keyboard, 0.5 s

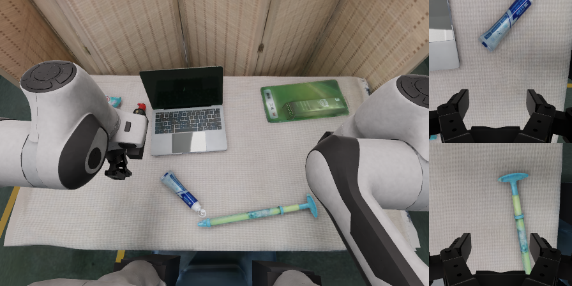R 268 567 169, 1 100 -2, -3 -2 -100, 64. L -228 570 202, -2 100 -1, -3 -2 -100, 63. Camera 855, -1 92 40, 100 1 0

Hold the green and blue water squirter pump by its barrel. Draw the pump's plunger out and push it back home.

R> d11 f47 s11 q2 j3 x21 L> d61 f37 s20 q2 x21
